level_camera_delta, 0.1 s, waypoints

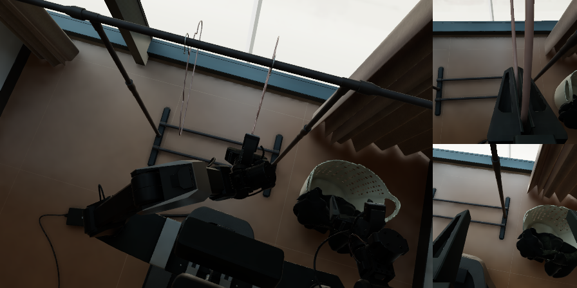R 352 827 49, 9 57 82, 99 0 -11, 92. L 97 901 224, 23 58 78, 96 -1 -28, 5. Camera 1821, 0 97 24, 100 0 0

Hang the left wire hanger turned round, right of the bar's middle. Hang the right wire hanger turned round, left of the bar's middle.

R500501500500500500501 L499500500500500500531
